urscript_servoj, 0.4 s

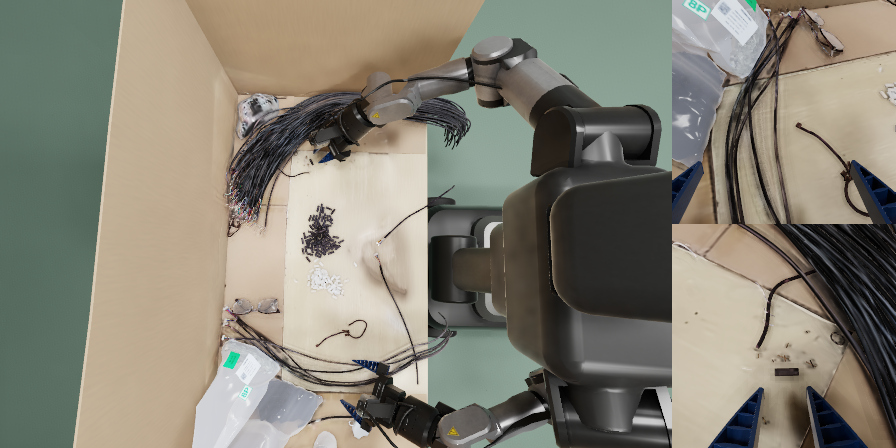R joints -15 -53 24 -77 103 -32 54, 449 -323 33, 56 31 -77, 49 -87 0, 30. L joints 20 11 21 -122 -123 -56 -46, 347 304 130, 79 -24 -57, -28 -96 1, 101. Camera 405 -11 1096, -1 -10 -100, -100 -2 1
servoj([-0.2680, -0.9292, 0.4203, -1.3424, 1.7917, -0.5567, 0.9511]) # right
rq_move(179) # right
servoj([0.3529, 0.1928, 0.3657, -2.1220, -2.1543, -0.9687, -0.8071]) # left
rq_move(0) # left

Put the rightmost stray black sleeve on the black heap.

servoj([-0.3084, -0.8969, 0.4321, -1.2842, 1.7828, -0.5590, 0.9205]) # right
